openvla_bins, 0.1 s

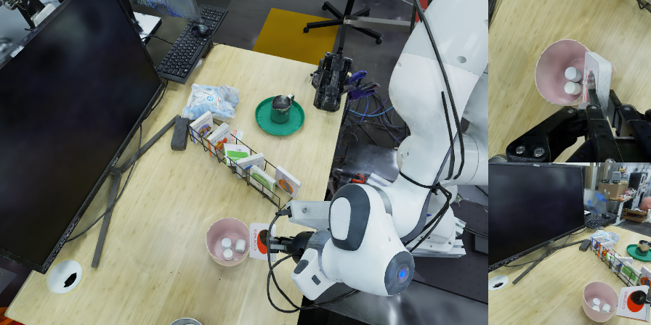R 72 190 799, -48 6 87, 87 9 48, 14. Camera 972, 0 -52 -85

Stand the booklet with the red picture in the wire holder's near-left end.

127 116 129 128 134 117 0
